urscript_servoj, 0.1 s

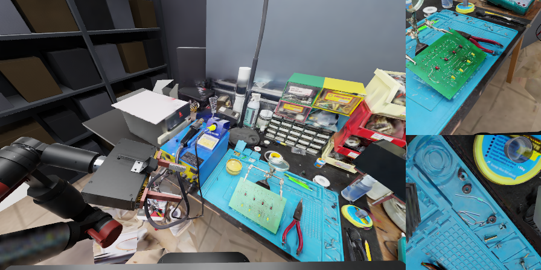R joints 65 41 -64 -104 121 78 102, 316 -499 122, 2 -5 -100, -96 -29 0, 56. L joints -120 -101 115 -148 -67 107 -2, 287 61 237, -5 -94 -34, -100 5 1, 70. Torso joints 495. Base. Camera 107 3 530, 77 -1 -64, -1 -100 0
servoj([1.1322, 0.7083, -1.1110, -1.8085, 2.1150, 1.3640, 1.7772]) # right
rq_move(52) # right
servoj([-2.0973, -1.7653, 2.0013, -2.5909, -1.1620, 1.8679, -0.0394]) # left
rq_move(0) # left
set_torso([0.495])
set_base([0.000, 0.000, 0.0000])

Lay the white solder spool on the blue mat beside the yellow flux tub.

servoj([0.9802, 0.8584, -1.0377, -1.7380, 2.0954, 1.2833, 1.8242]) # right
rq_move(7) # right
set_base([0.000, 0.000, 0.0003])
